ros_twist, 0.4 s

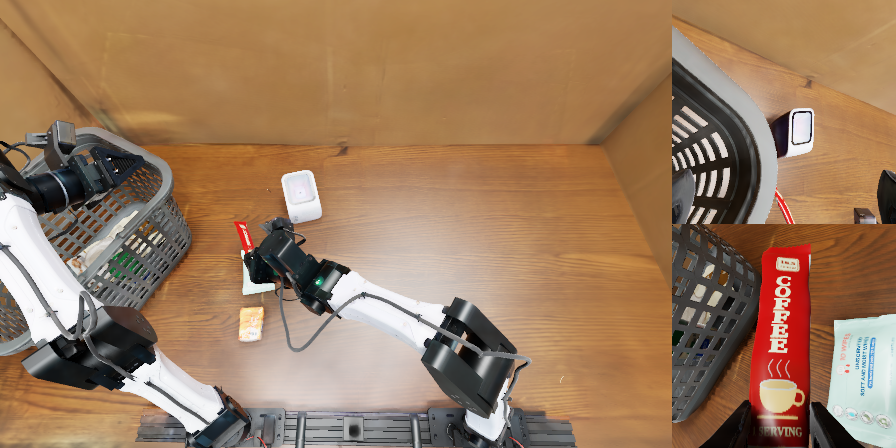R 322 222 151, 43 70 -58, 22 -70 -68, 28. L 413 423 346, 72 -46 -52, -4 -77 63, 87. Camera 31 38 858, 47 1 -88, 0 -100 -1

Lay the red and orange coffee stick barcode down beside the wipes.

right_twist: {linear: {x: -0.052, y: 0.162, z: -0.158}, angular: {x: -1.00, y: -0.44, z: 0.22}}
right_gripper: {position: 0.025}
left_twist: {linear: {x: -0.056, y: 0.174, z: -0.210}, angular: {x: 0.81, y: 0.12, z: -0.50}}
left_gripper: {position: 0.088}
